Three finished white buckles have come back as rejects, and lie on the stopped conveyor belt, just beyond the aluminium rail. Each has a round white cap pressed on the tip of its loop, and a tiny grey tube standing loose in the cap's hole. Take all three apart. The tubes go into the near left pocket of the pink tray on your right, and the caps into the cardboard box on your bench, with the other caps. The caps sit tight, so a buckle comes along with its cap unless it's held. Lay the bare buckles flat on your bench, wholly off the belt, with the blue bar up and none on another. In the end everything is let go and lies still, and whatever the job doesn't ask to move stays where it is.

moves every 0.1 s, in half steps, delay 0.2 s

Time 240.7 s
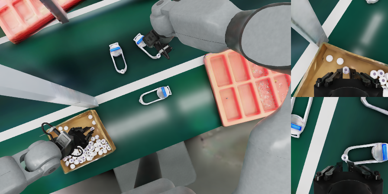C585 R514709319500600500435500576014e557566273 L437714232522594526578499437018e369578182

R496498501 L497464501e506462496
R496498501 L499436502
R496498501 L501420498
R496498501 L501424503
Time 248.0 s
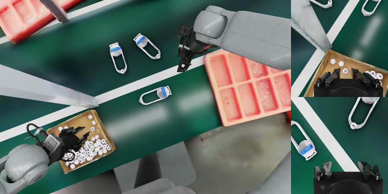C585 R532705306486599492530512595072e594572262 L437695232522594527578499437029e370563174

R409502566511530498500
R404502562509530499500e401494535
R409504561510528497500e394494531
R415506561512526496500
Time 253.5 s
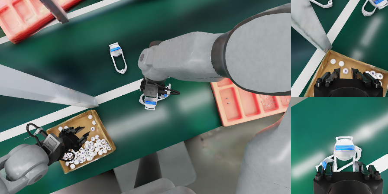C585 R504706269498599483400499508055e544549265 L436695232522594527578499438029e376555181

R502496435500436500490e511508506 Le506492506
R500498428497440501490 L522502499503508497500e506500513
R499500430497438501490 L541504497506514496500
R503498431498436499490e494514506 L575504492508522490500
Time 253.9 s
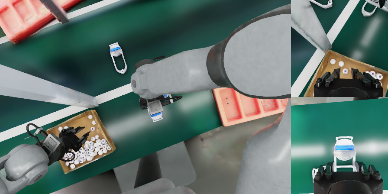C585 R505705257506599485407500463055e543549265 L437695232523594527577500437029e377555182

R503498431500434500490e500520513 L594504493511528487500
R498500427497436501490 L605510490512530485500e498548542
R502500427497436501490 L607514491512532485500e499558546
R505510432498436499490e476532513 L607524491510532484500
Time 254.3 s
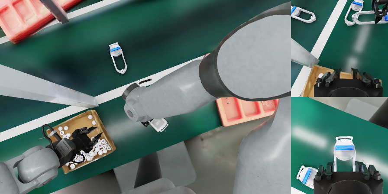C585 R506705244513599489434500425055e541552267 L452696232534590529566500425029e378559188

R507518432498438499490e478550522 L604532494508530484500
R501540443497456501490 L591542496507526486500
R502556458498470499490 L582548497507524486500e517580555
R502552475498482499490e489578526 L561542496504518489500e511570536
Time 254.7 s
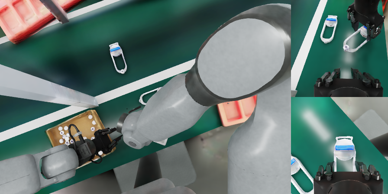C585 R506708232516599495471500404055e536558269 L473701230550583526547499412029e380571200

R503540486498488499490e512574525 L545530499503512492500
R498522489 L523514502501506496500
R498508495 L508504503
hold
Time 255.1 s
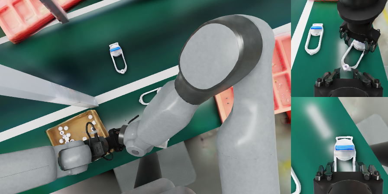C585 R507717228517599496484499401055e533570273 L484708229558579522536499407029e383582208

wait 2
L509512503
L518524502
L517530500
L515528501
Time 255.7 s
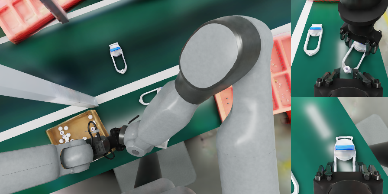C585 R507717227517599496484499401055e533571273 L486710230558578521536499407029e384584210

L508520501
L506514502
L501508503500500500492
L502504501500500500492
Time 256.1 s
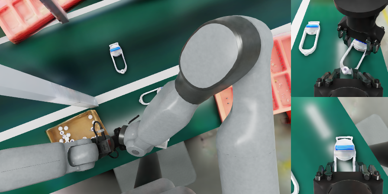C585 R507717227517599496484499401055e533571273 L488715229558578521536499407029e386589213

L502502501502500501484e495508496
L502502501502500501486e495508496
L501500498500500500488
L501500498500500500489
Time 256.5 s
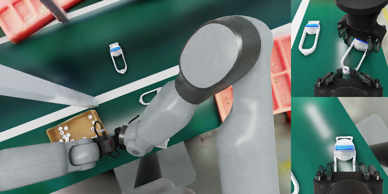C585 R507717227517599496484499401055e533571273 L488715230558579522536499407018e386590213

L500496500500500500493
L500492500500500500493
L500484500500500500493
L500478500
